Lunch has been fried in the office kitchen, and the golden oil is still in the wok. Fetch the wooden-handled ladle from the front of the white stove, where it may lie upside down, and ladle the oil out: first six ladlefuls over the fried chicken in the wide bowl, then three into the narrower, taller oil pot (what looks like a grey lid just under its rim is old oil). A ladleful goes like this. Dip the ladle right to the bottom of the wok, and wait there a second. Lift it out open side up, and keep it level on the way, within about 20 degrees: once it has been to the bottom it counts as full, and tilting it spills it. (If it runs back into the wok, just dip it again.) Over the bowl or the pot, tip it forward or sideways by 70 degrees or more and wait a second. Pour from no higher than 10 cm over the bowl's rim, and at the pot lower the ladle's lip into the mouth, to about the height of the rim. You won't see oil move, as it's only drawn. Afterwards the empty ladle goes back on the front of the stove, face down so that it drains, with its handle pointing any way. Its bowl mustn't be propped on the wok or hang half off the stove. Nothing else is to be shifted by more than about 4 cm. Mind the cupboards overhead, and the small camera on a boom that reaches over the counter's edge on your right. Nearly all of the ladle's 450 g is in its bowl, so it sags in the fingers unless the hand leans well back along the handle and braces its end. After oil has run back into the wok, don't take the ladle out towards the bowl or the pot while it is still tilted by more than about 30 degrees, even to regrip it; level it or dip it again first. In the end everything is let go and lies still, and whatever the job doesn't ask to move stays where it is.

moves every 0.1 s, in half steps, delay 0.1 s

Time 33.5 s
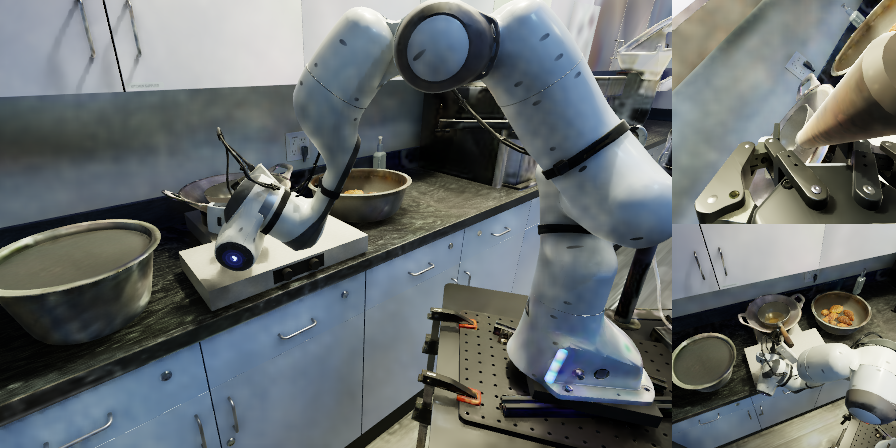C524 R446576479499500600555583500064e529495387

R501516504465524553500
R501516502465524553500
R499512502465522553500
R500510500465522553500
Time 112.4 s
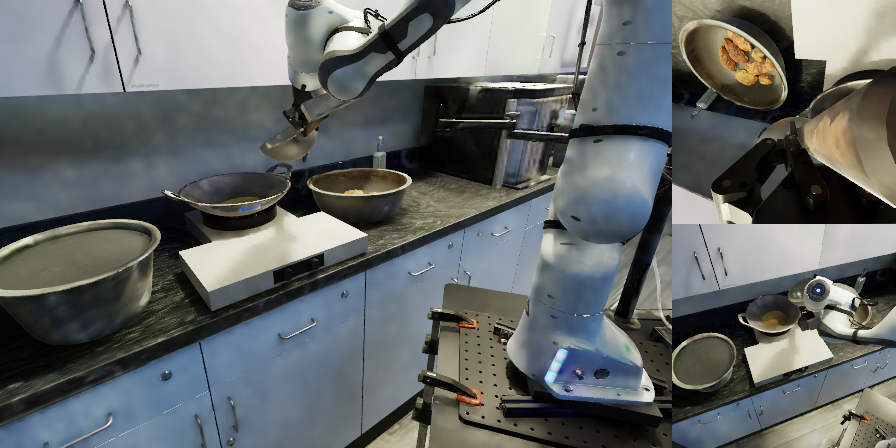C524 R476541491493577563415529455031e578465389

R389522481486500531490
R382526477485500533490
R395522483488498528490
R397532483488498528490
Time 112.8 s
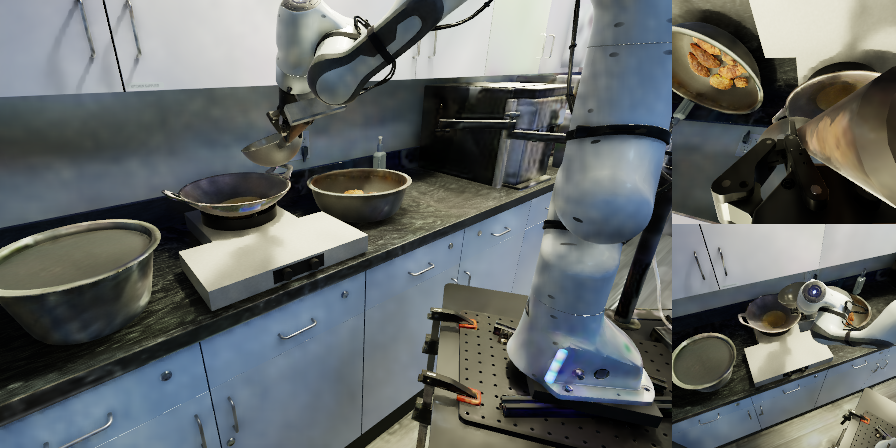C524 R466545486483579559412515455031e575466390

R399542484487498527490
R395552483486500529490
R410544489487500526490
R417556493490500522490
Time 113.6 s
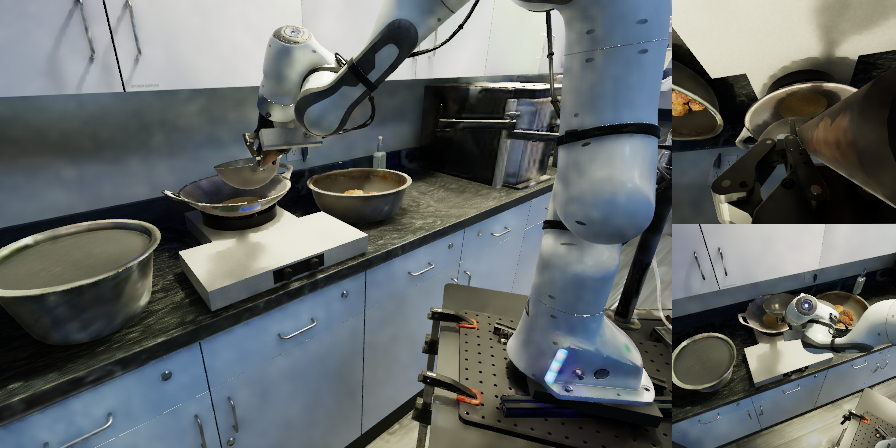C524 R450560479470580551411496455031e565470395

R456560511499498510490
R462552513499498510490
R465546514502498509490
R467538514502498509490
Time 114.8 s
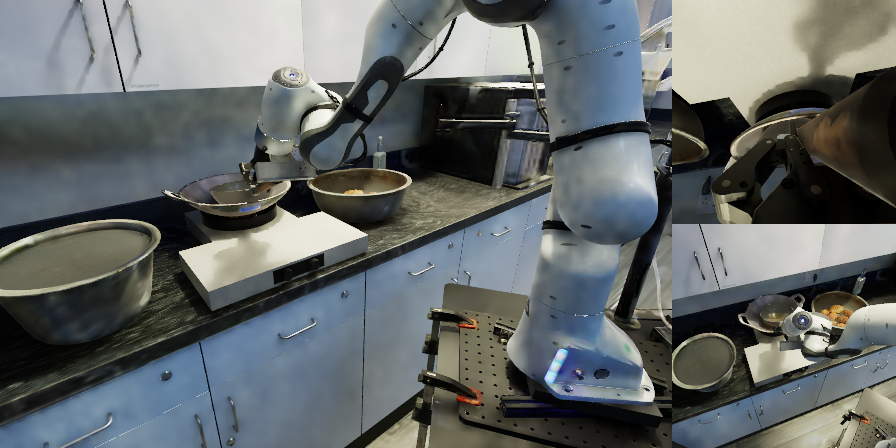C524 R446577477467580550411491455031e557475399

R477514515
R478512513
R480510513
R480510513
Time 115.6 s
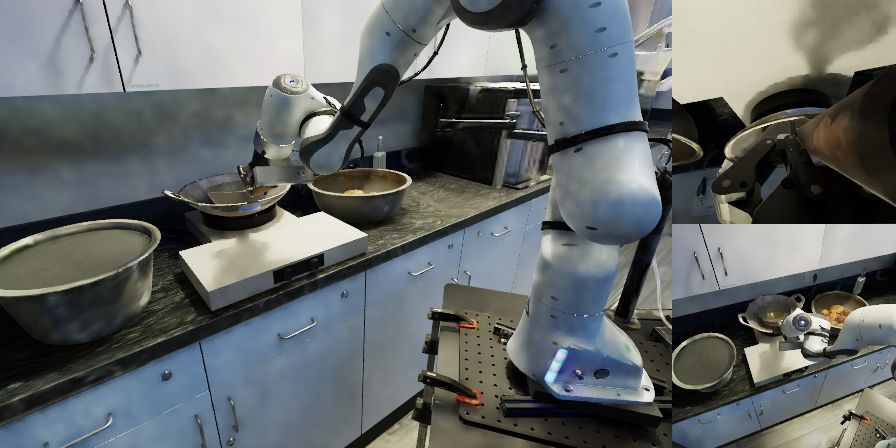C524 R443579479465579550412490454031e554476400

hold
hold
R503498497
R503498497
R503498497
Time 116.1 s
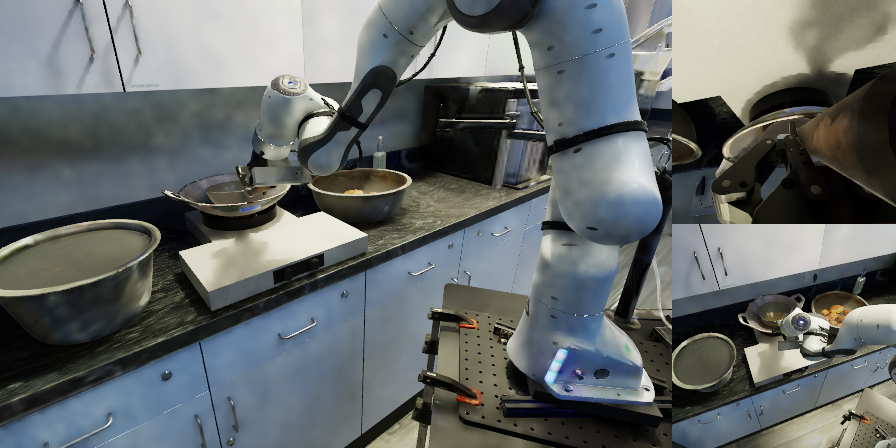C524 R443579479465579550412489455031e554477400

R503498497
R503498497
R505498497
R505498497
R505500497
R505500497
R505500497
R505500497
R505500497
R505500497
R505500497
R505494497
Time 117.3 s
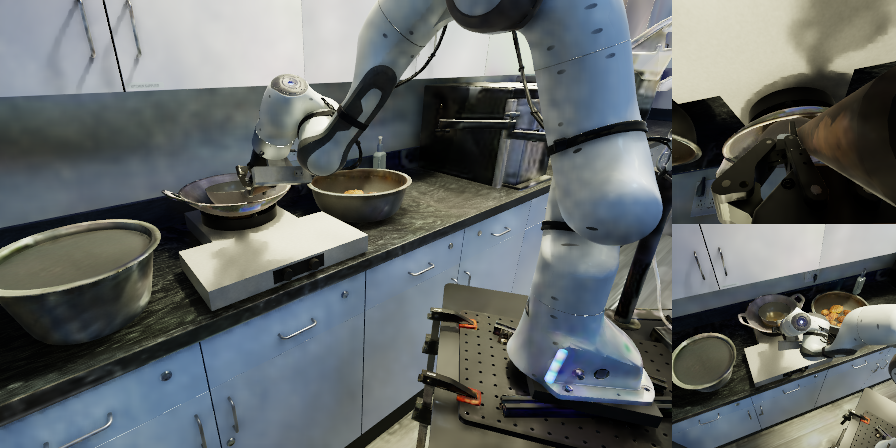C524 R443579479465579550412489455031e554477400

R503488497
R502484499
R502480499
R500476500
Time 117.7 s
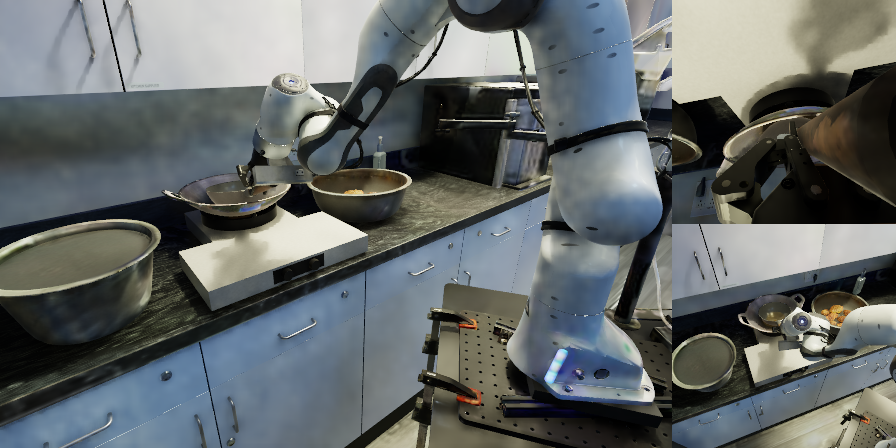C524 R443578479465579550412489455031e554476400

R500474500
R500476500
R500476500
R502478501
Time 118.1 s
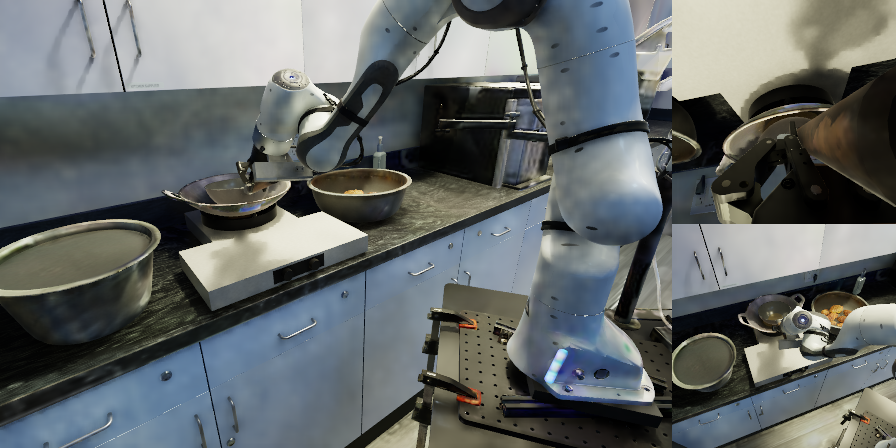C524 R443576479464579550412489454031e555476399

R502480501
R501466502
R503454503
R509424506
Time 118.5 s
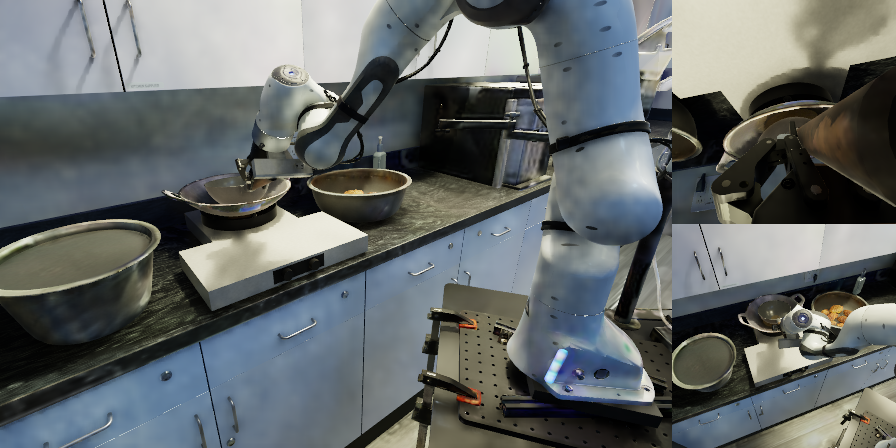C524 R443574479464579550412489454031e556475399

R514398510
R534374519502506499490
R552360528502508499490
R569380535504510499490
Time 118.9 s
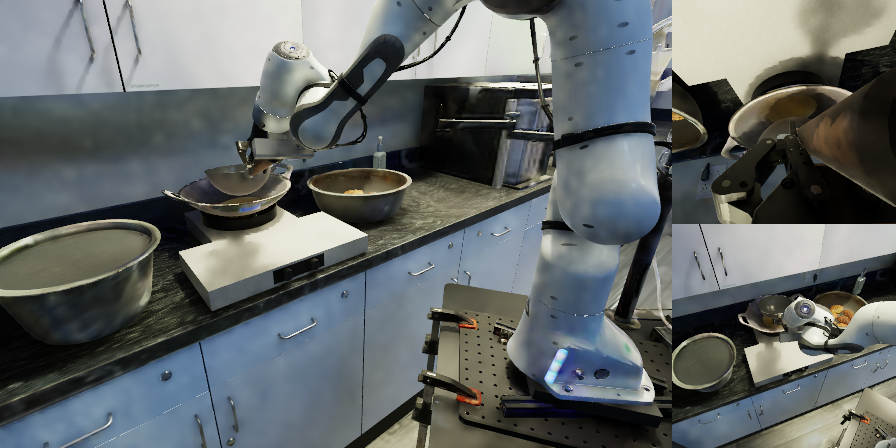C524 R446559480465579550411489456031e563471396

R580406540504512501490
R585434539504512501490
R565462528502510501490
R568476531502510499490
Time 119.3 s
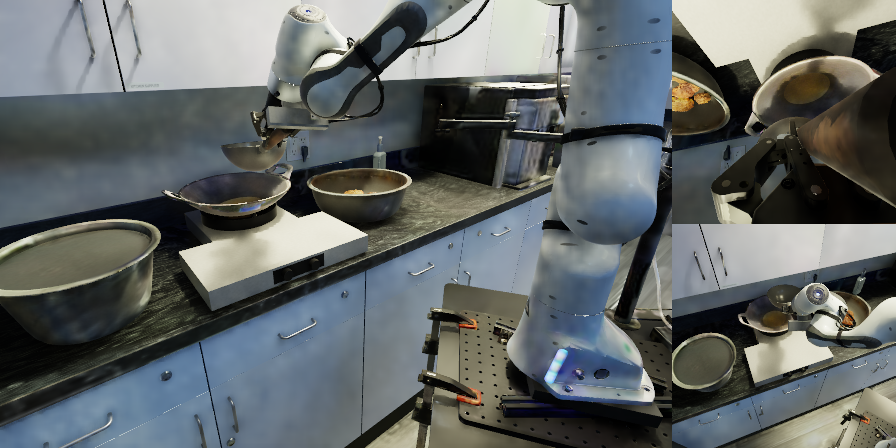C524 R457547486468578553409489461031e572467392

R572482533502510499490
R582482542504512499490
R568482539504510501490
R572484542506510502490
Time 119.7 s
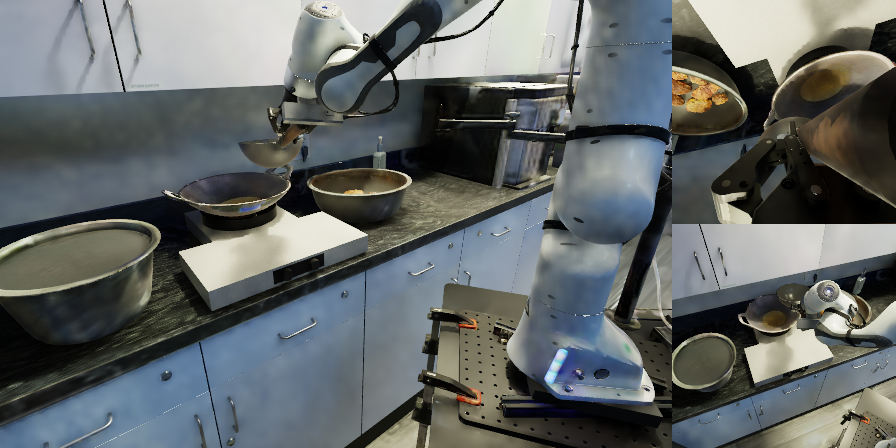C524 R466547489471579554407489465031e576466391

R576488543508510502490
R580492548508510500490
R564492540510510503490
R562496541509510504490
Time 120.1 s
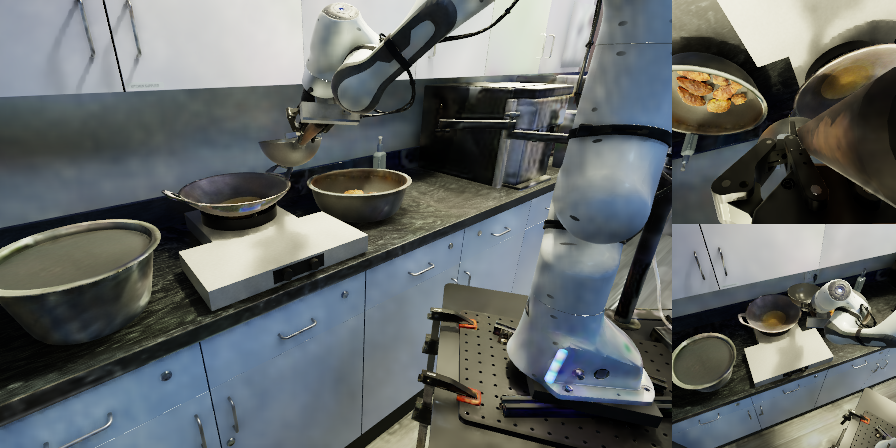C524 R479548495475579556405491471031e581465390

R563502544509510506490
R570506548509512506490
R557502542509510506490
R557506542509510504490
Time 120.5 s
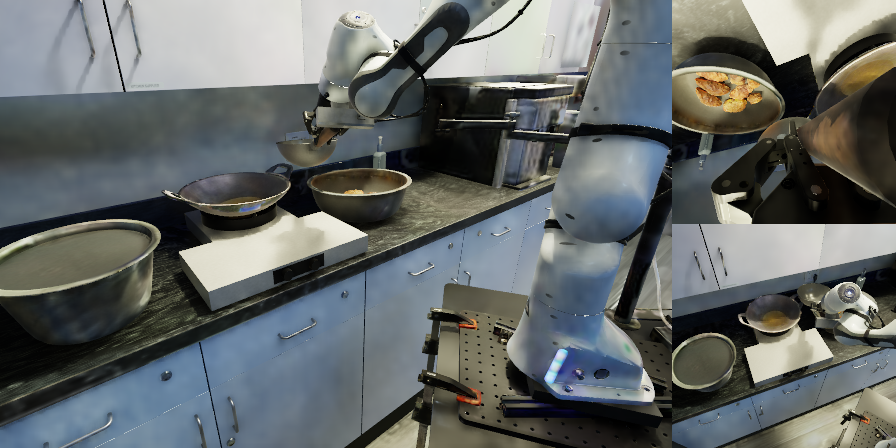C524 R490551501478578558403491476031e584464390

R557510544509510504490
R564516548509512504490
R551510542509510504490
R555512543510508503490
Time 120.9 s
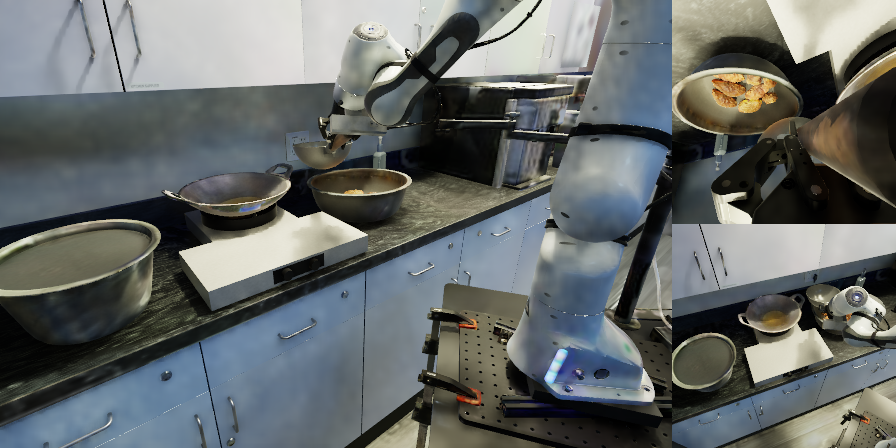C524 R500555505481577561402491481031e585464390

R554516545510508501490
R561522551510508501490
R548518546508508500490
R551522549508506494490
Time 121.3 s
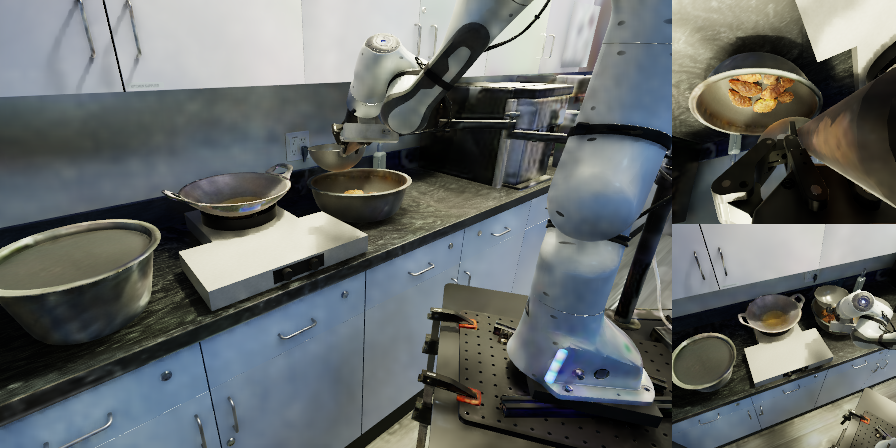C524 R508559509485576563401493484031e586464391

R553524551510504486490
R559528557511502480490
R564526556510498470490
R564520556511496459490
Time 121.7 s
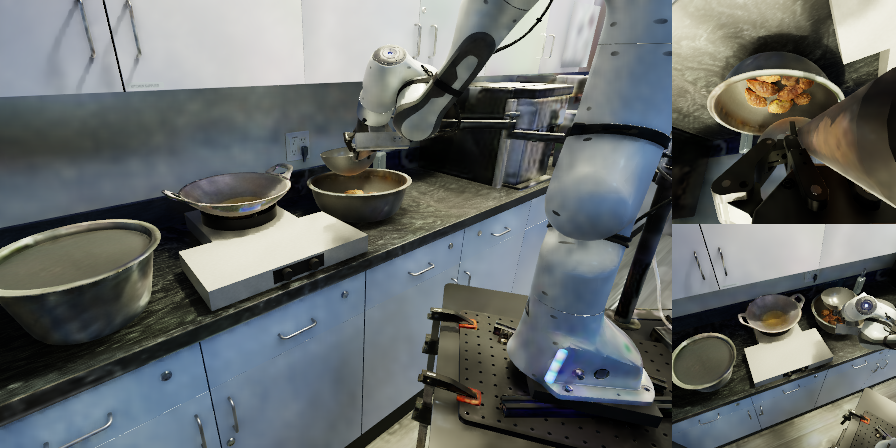C524 R517564513491576564401501485031e586465393

R555506552511492451490
R542492551512490447490
R532480550510486445490
R521474547511486443490
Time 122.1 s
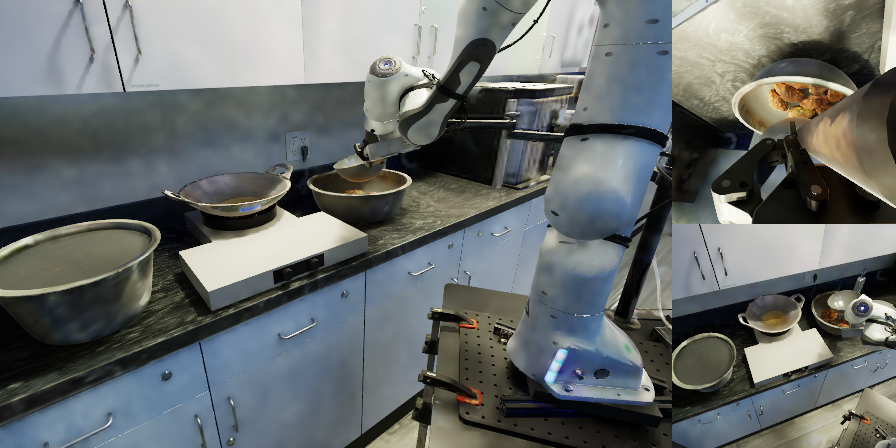C524 R528569516506576565404523481031e584465395

R513470543511484443490
R510468542511484443490
R507466543511482443490
R507464543511482443490
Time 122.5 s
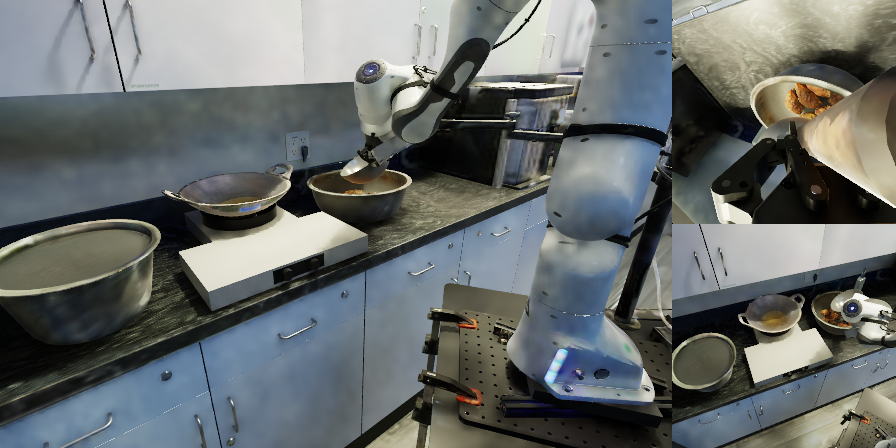C524 R532568518520572566416547474031e582466395

R507462545511482443490
R505460545511482443490
R501458544511482443490
R499456543511482443490
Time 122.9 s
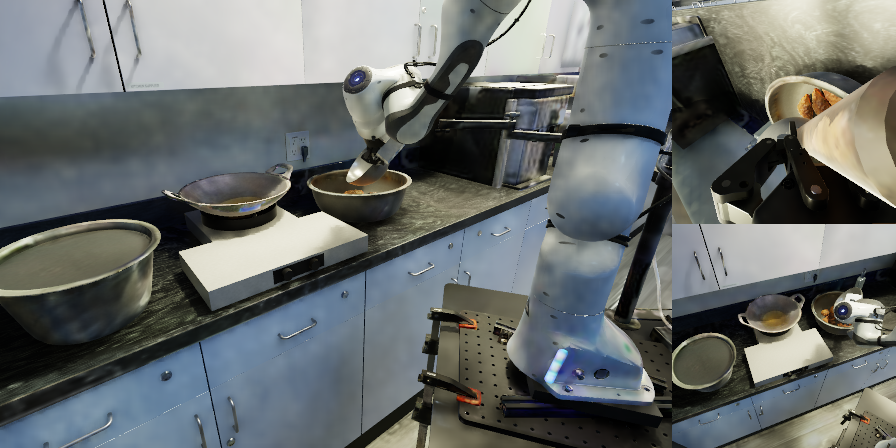C524 R536565519533564569437570465031e580466396

R495456544511482443490
R493454544510482445490
R491456543511484451490
R489456541512486456490
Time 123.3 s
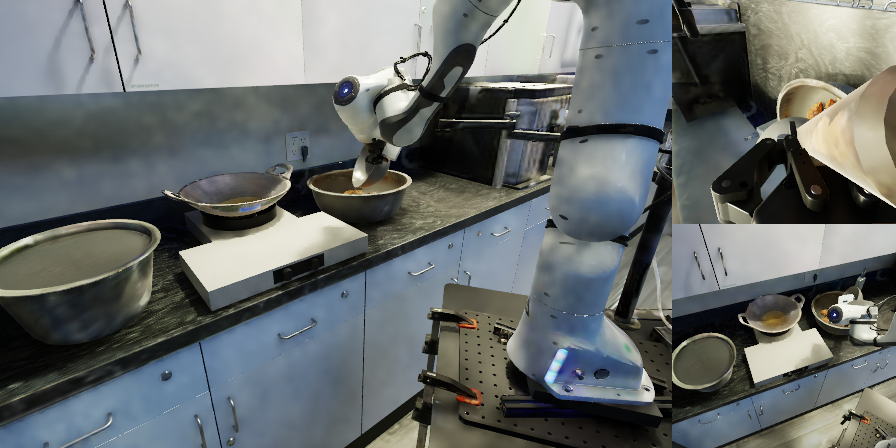C524 R537563521541555573461582459031e577467397

R487458540513488460490
R486458538514488464490
R484462535513492474490
R483464533513496483490
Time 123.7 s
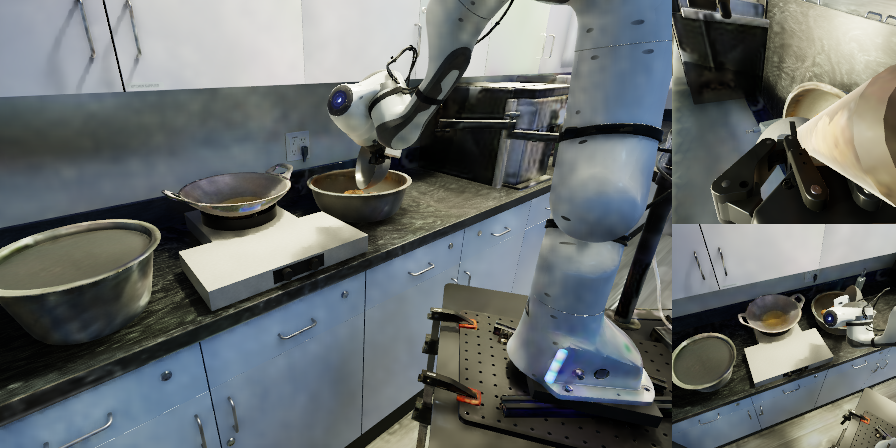C524 R537561522544548575477587457031e575468398

R484466531513498489490
R486468531514500493490
R486468531514500493490
R486470529514500493490
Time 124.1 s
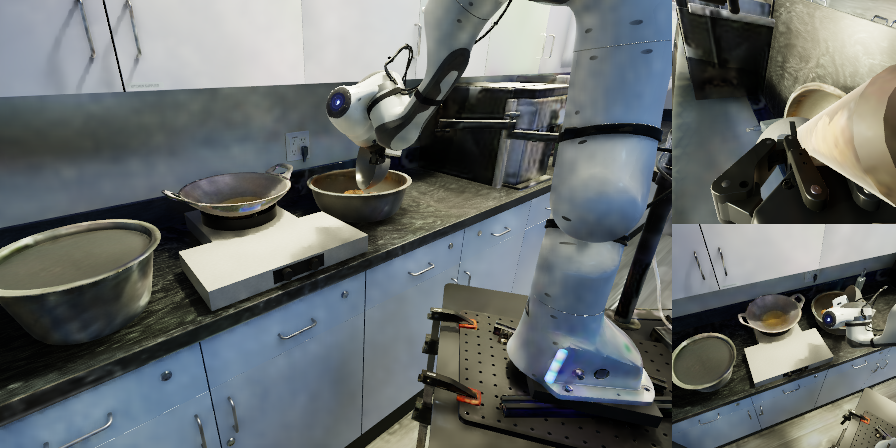C524 R537560523545547576480588458031e574468398

R485476525511500497490
R487486517509500498490
R494496509
hold
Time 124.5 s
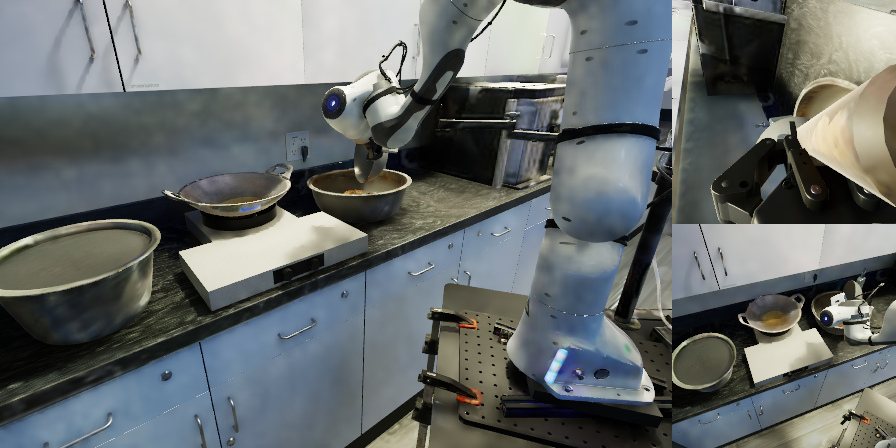C524 R535557526546542578482591462031e573469399

R502502499
R505502497
R505498497
R503498497
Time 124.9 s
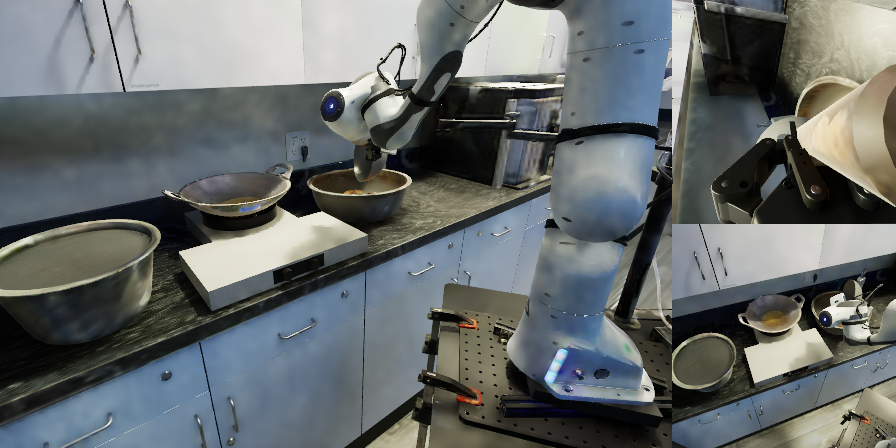C524 R535557526546541579482591463031e572469400

R498492493500502508490
R492486490498504514490
R475474479497506528490
R459464466496508540490
R439456457494508548490
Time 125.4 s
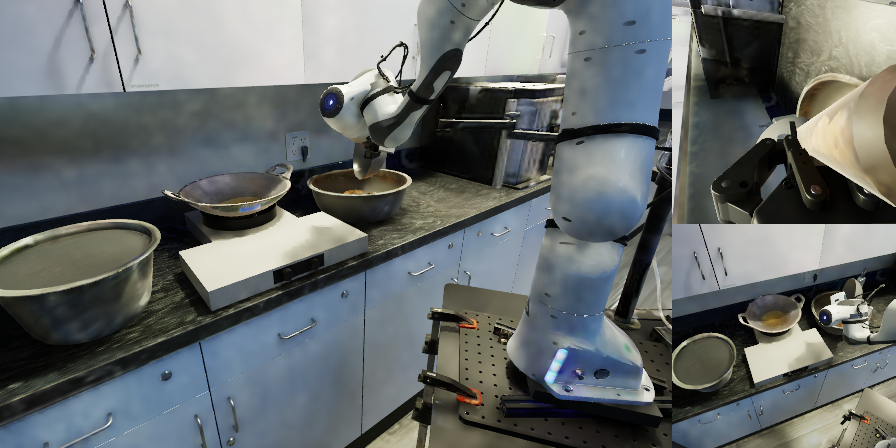C524 R533555525545544577473589465031e573468398

R426454450493506552490
R433462455493502544490
R429468454491500541490
R424474453491500541490
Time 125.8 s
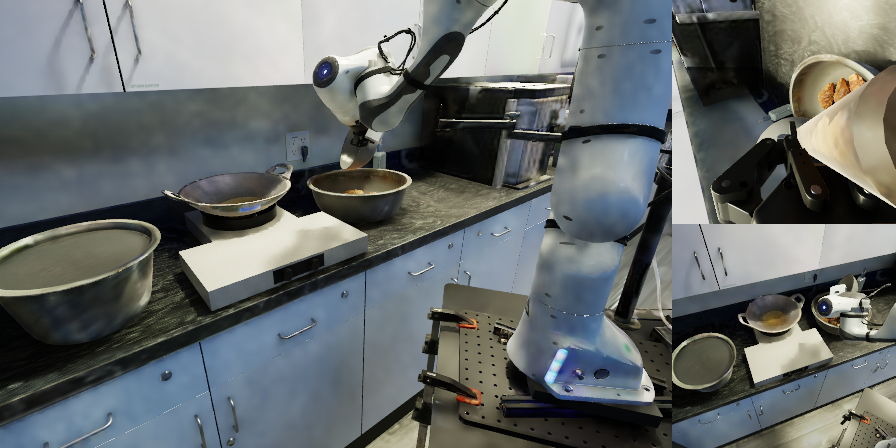C524 R524548519537554575454581465031e577467395

R418476451491500543490
R408474451491498541490
R406474450491498541490
R403474452489496541490
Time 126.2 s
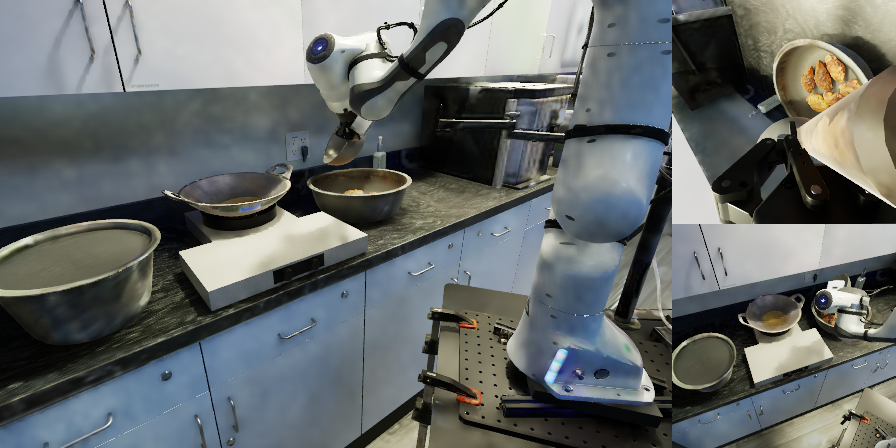C524 R512545513528562573440571463031e579466392

R421480461491496533490
R421482463491496533490
R417484462491496535490
R406484457488496536490
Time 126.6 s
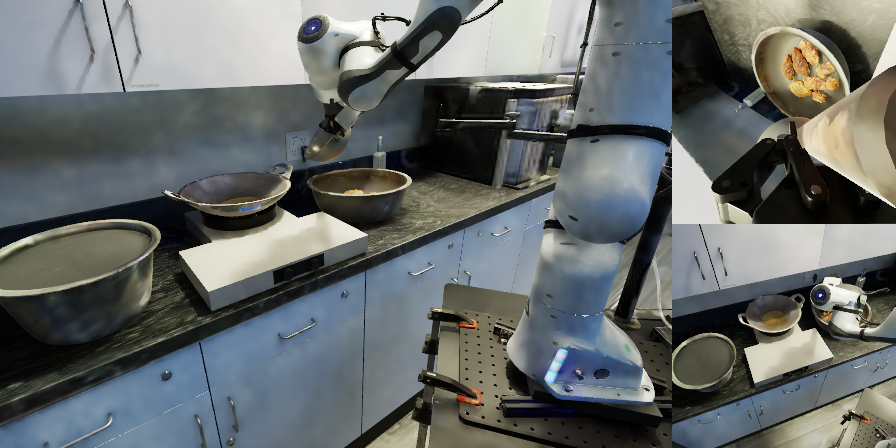C524 R503543508520567572431561461031e579465391

R419484464490496530490
R415486463489496532490
R411490462491496535490
R401492459488496538490
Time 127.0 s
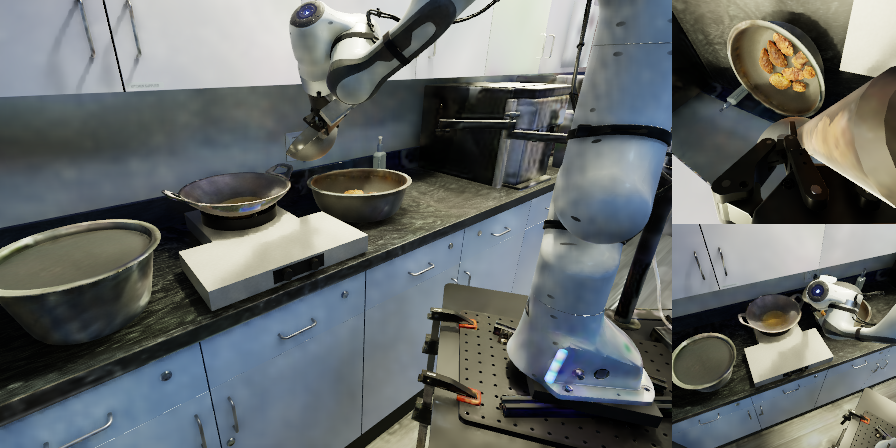C524 R491541501509572569423548459031e578465390

R414494467490496530490
R410498466489496532490
R405502469489496534490
R393508466486496538490
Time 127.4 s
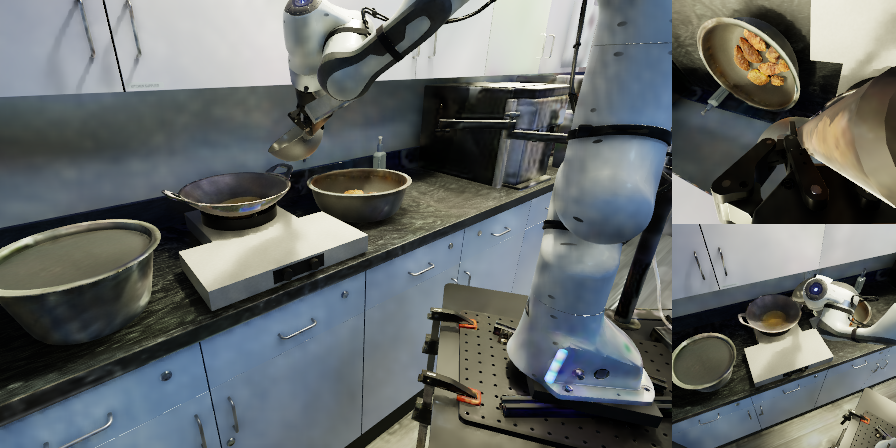C524 R480541495499576565417536457031e577466390

R410506472488496530490
R408512474488498530490
R404514472487498532490
R395520468486498536490
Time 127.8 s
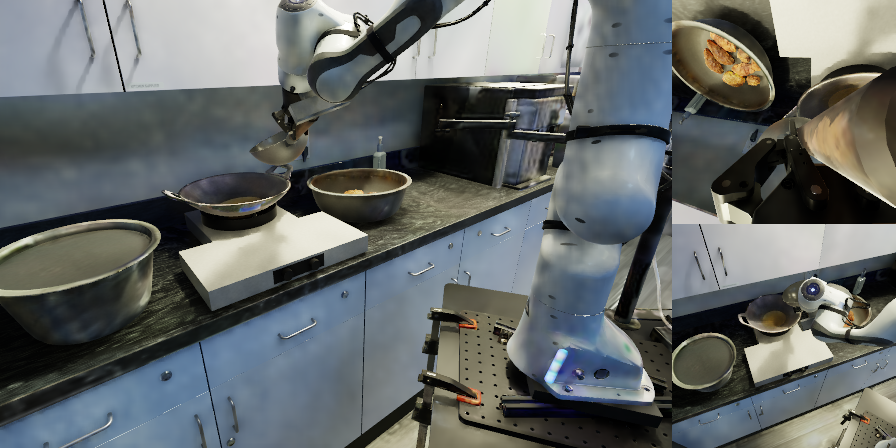C524 R471543490490578562414524456031e575466390

R410514474489498532490
R411524476488498530490
R413534477488498530490
R409542476487498532490
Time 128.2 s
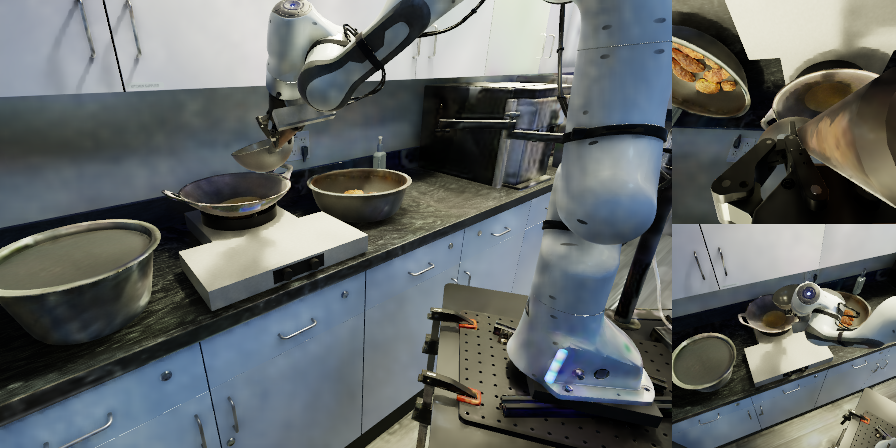C524 R459549484480580557411510455031e570468392

R422536481488498528490
R429548485489498524490
R439556488492498523490
R439566490492498523490
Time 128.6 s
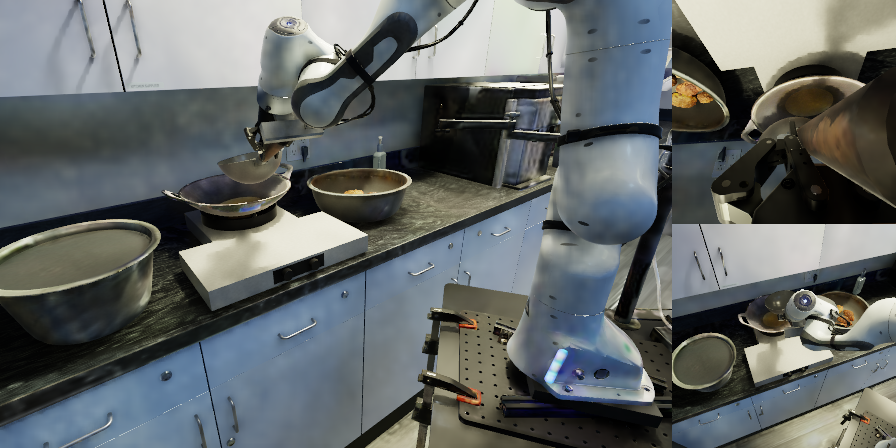C524 R451557481473580553410500455031e565470395

R450554493495498519490
R461554498496496515490
R470548503499496512490
R476540506501496513490
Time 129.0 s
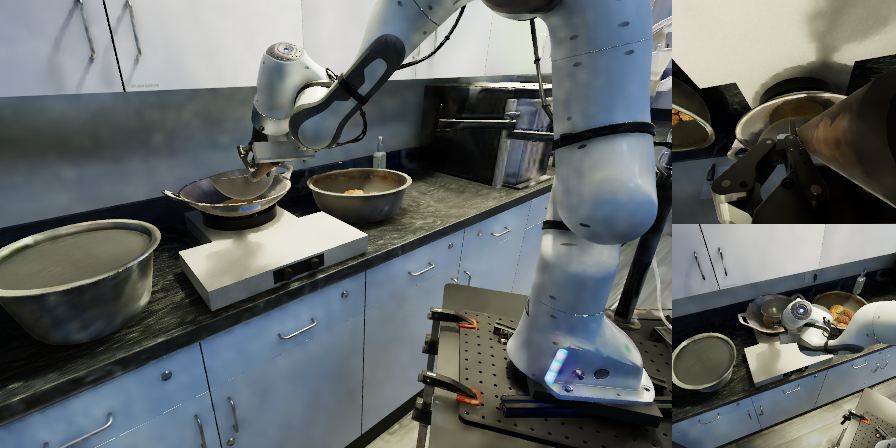C524 R446567479470581550410494456031e560473397

R480534507501498513490
R481526508501498511490
R484512506501496511490
R486506507501496511490
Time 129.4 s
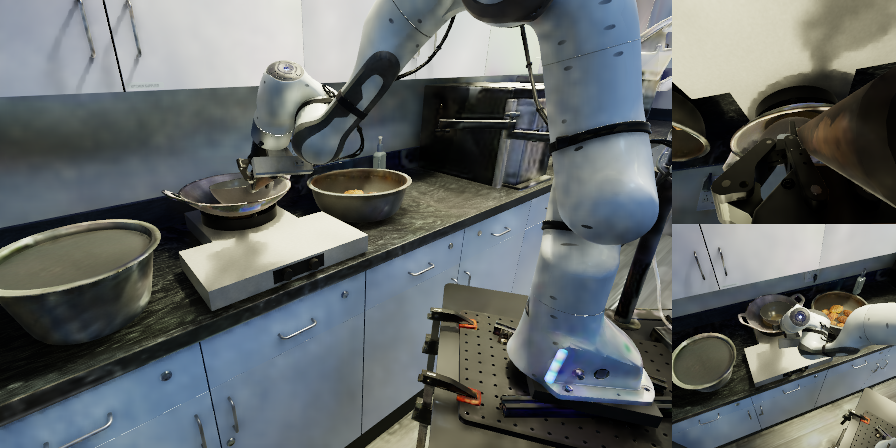C524 R445575478469581550410493456031e557475399

R486502507501496511490
R488504507502496509490
R488506505502496509490
R488508505500498508490
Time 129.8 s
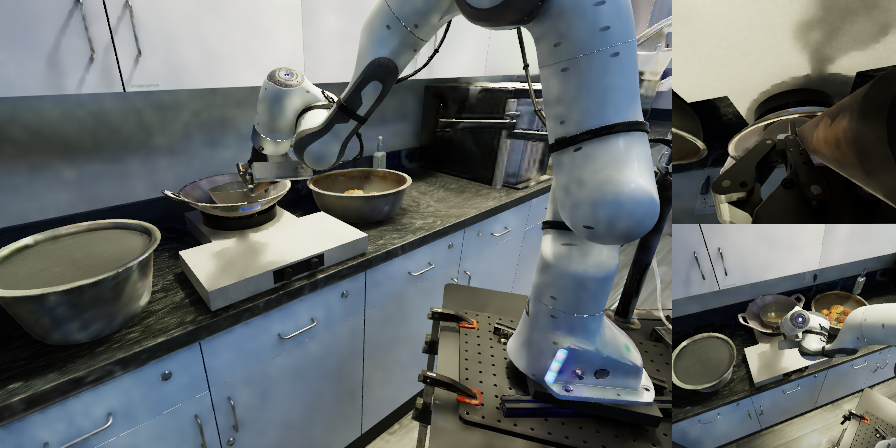C524 R444577478468581550411492456031e555476399

R490512506500498508490
R492510506500498508490
R492510506500498506490
R494508507500498506490
